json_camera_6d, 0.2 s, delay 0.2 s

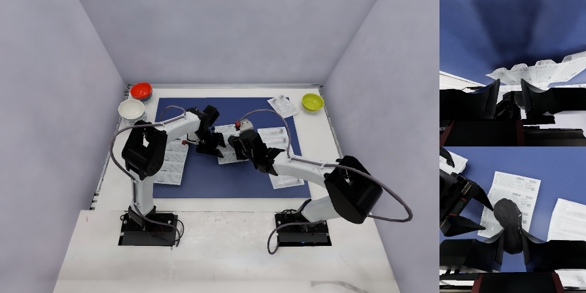R 90 8 873, -29 -33 90, 93 -32 18, 37. L 6 21 901, 28 53 80, 22 -85 49, 50. Camera 851, 0 -48 -88
{"right": {"position": [0.090, 0.008, 0.873], "rotation": [-0.228, -0.886, -0.403, 0.929, -0.322, 0.182], "gripper": 0.037}, "left": {"position": [0.006, 0.021, 0.901], "rotation": [-0.934, -0.037, 0.355, 0.218, -0.847, 0.485], "gripper": 0.050}}

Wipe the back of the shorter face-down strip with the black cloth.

{"right": {"position": [0.100, 0.035, 0.900], "rotation": [-0.263, -0.899, -0.351, 0.929, -0.334, 0.159], "gripper": 0.026}, "left": {"position": [-0.001, 0.039, 0.921], "rotation": [-0.943, -0.055, 0.328, 0.225, -0.832, 0.507], "gripper": 0.049}}
